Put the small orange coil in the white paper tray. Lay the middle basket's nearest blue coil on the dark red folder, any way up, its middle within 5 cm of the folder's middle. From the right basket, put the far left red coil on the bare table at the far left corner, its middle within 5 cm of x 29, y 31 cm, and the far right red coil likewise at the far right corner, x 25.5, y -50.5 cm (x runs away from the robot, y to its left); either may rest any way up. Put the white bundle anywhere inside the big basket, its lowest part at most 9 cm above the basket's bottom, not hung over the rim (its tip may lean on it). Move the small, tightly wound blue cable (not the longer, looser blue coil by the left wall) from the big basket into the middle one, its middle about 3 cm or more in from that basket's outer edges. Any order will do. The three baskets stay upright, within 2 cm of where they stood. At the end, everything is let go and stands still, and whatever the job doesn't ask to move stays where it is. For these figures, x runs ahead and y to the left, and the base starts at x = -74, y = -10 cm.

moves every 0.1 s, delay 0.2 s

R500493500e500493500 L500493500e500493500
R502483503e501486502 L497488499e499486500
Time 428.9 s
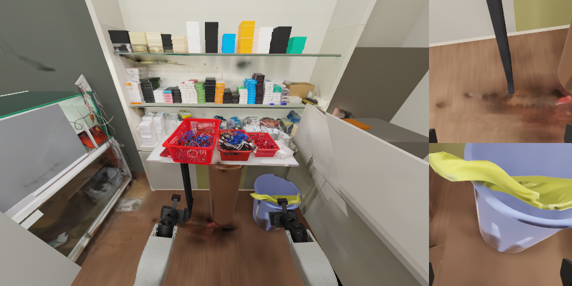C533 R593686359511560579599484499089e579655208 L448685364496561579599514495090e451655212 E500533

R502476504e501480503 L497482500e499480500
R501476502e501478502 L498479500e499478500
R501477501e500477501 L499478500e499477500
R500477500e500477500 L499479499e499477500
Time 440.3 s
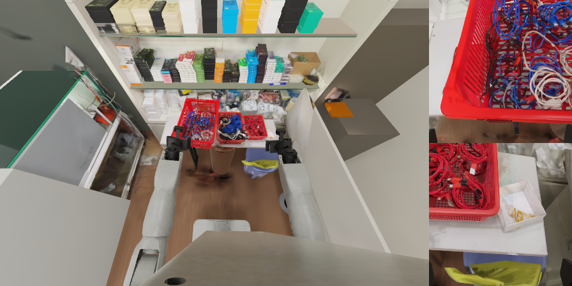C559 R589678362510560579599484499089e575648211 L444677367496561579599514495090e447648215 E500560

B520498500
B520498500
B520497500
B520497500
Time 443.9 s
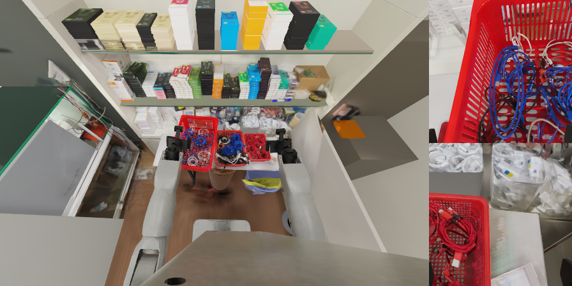C559 R593679360511560579599484498089e579650208 L449679365496561579599514494090e450650213 E500560

B520498500
B520497500
B520497500
B520497500
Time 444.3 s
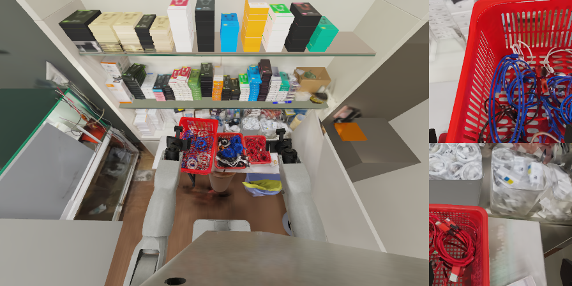C559 R588679362512560579599484497089e572649211 L444678369497561579599514493090e444649217 E500560

B520498500
B520498500
B520498500
B520498500
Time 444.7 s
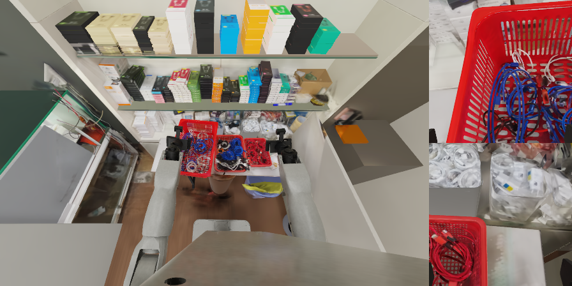C559 R594677363511560579599484499089e581647212 L450676368496561579599514494090e453647216 E500560

B520498500
B520498500
B520497500
B520497500
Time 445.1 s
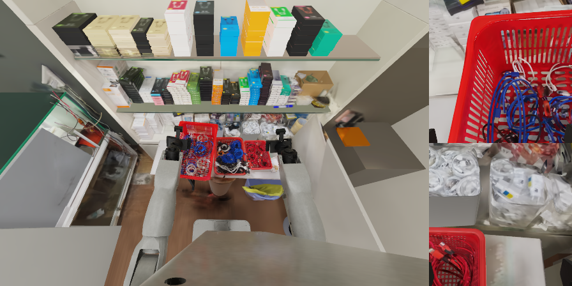C560 R593680360510560579599484500089e582650208 L449679363495561579599514496090e453650211 E500560

B520497500
B520498500
B520498500
B520498500
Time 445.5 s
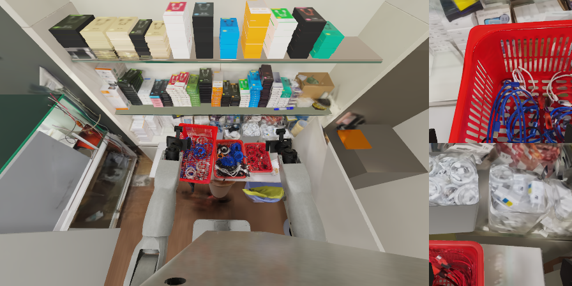C559 R595681363510560579599484499089e583652211 L451680367495561579599514495090e454652215 E500560

B520498500
B520497500
B520497500
B520497500
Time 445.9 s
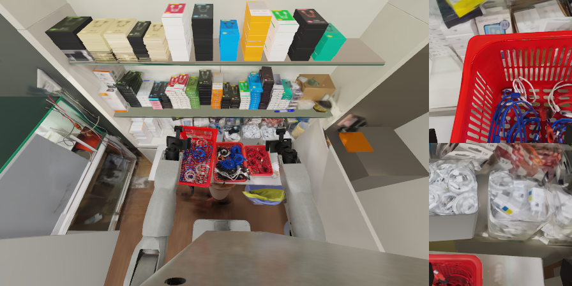C558 R594679367509560579599484500089e583649215 L450678369495561579599514496090e455649217 E500560

B520498500
B520498500
B520498500
B520498500
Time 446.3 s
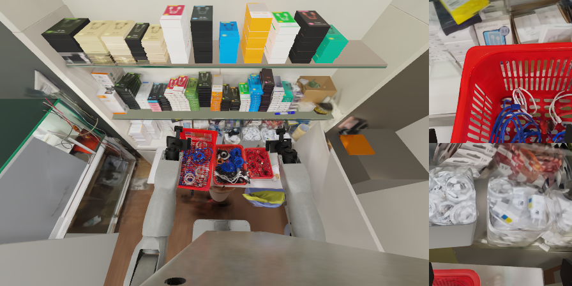C560 R594680360512560579599484497089e579650209 L450679367497561579599514493090e451650215 E500560

B520498500
B520498500
B520498500
B520497500
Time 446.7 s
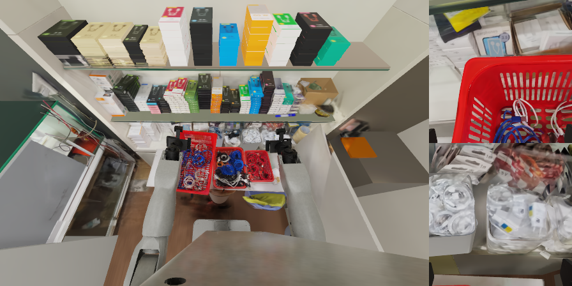C560 R593680360511560579599484499089e579650208 L448679365496561579599514494090e451650213 E500560

B515498500
B510498500
B505498500
hold
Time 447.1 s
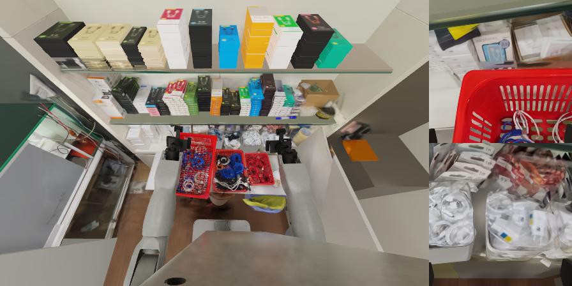C559 R588676360510560579599484500089e576646208 L444675363495561579599514495090e448646211 E500560

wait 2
L509498492498506503500
L518498483496513506500
L525496475494519508493
L523499468492521511493
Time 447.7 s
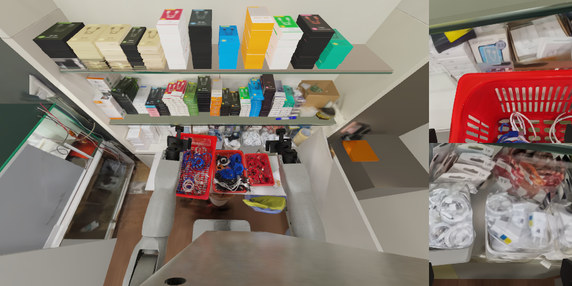C559 R588676359510560579599484500089e576646208 L449674360501562578598516486090e443645209 E500560

L525498467492523512492
L528496467492525512495
L530496465491526513492
L530495464491527514495e443476513
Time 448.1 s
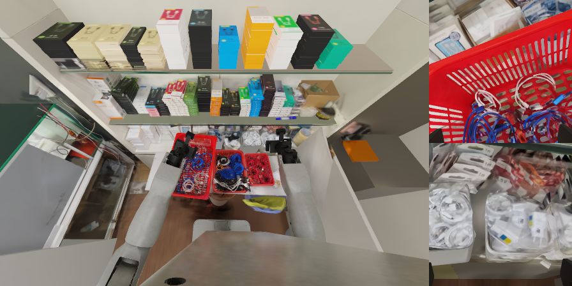C559 R588676359510560579599484500089e576646208 L461675347515571569586525455077e425641206 E500560

L532493464491528514493e445473521
L532492466492528514500e449472529
L531492467492528513493e455472535
L528491470492527513500e462472541
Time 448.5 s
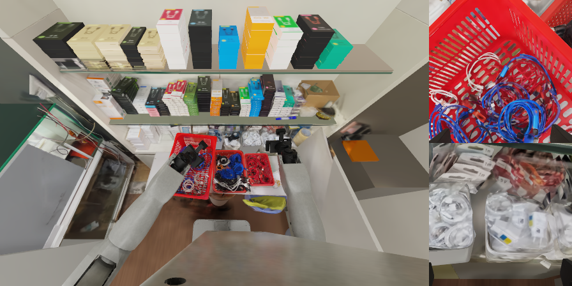C559 R588676359510560579599484500089e576646208 L476676332524582551560529425067e407634212 E500560

L525489476494524512493
L526489477494524512495
L530489474494525512493
L535490469492528513495e498483552
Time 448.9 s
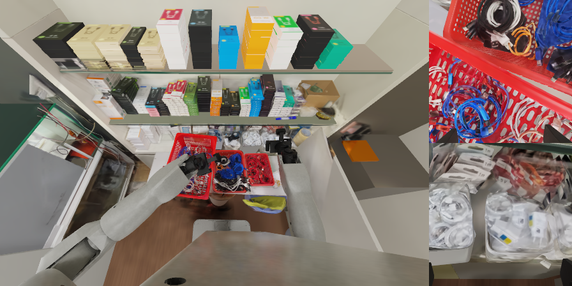C559 R588676359510560579599484500089e576646208 L487675318525591532526526407057e396626225 E500560

L538491466491530514486e506486555
L541489466491532514488e514488558
L544490465491534514495e523491560
L548491462491535514500e532494560
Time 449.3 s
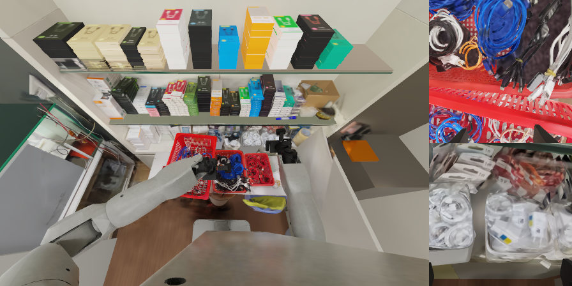C559 R588676359510560579599484500089e576646208 L497675306520597516495517402040e396622240 E500560

L542505469492530512500e535501546
L536517477494524510500e536507531
L522520494499510504500
L509518502
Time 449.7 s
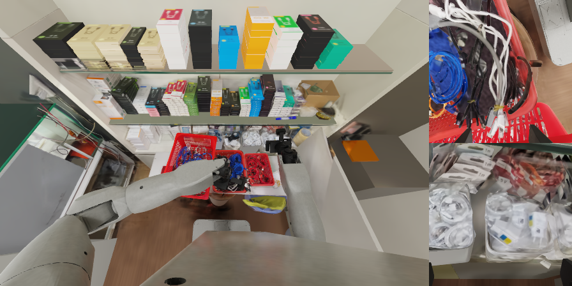C559 R588676359510560579599484500089e576646207 L512678293507600499456502410040e404622253 E500560

L498513500
L498505499
hold
L501498500
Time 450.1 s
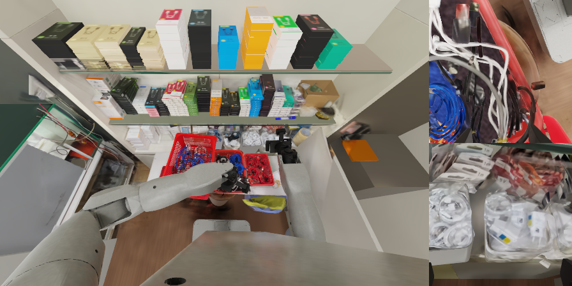C559 R588676359510560579599484500089e576646208 L513684293506600499456502410040e409624254 E500560

L501498500
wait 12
L501511501
L503523502
L501528501
L502525497e512512484
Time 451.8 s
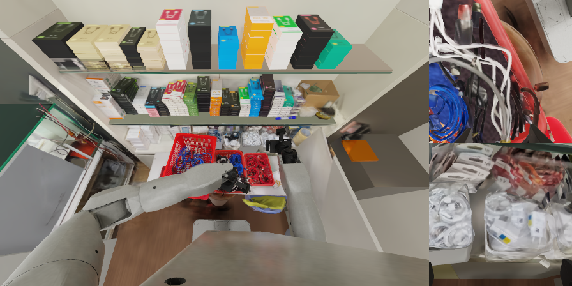C559 R588676359510560579599484500089e576646208 L514687296507600502456505410040e410625253 E500560

L503519496e511512484
L504516495
L502516495
L501513499
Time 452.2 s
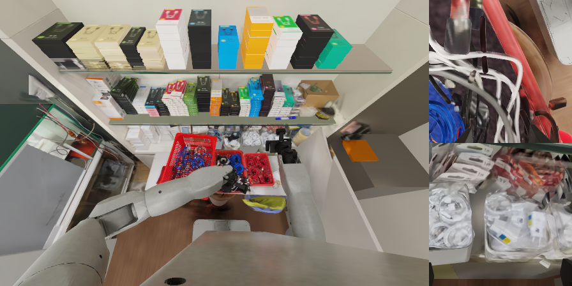C559 R588676359510560579599484500089e576646208 L515696294507600500456503410040e413629249 E500560

L500507499499500500461
L501502499499500500461e504503494
L501499500499500500476e504502495
L501500499499500500482
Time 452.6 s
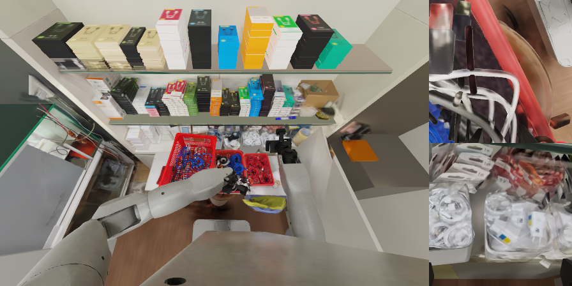C559 R588676359510560579599484500089e576646208 L515699295507600500455504411020e414630247 E500560

L501500497499500500482
L500499498499500500482
L500487499
L500475500
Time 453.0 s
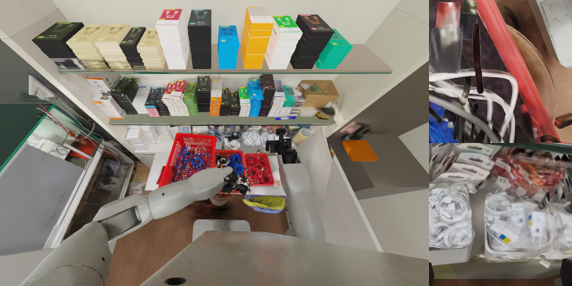C559 R588676359510560579599484500089e576646208 L515699295507600500456504411019e415631247 E500560

L500461501
L499452505
L498467507e495494505
L498487506e499499499
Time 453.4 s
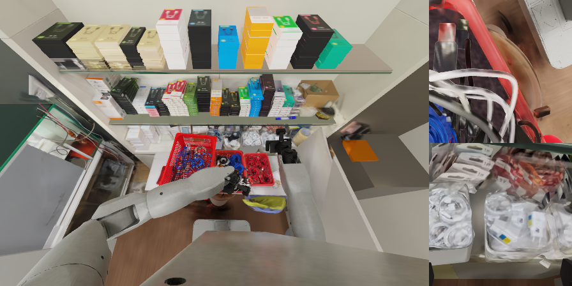C559 R588676359510560579599484500089e576646208 L516688292507600497455501411019e414630248 E500560

hold
L499503494
L499500498
hold
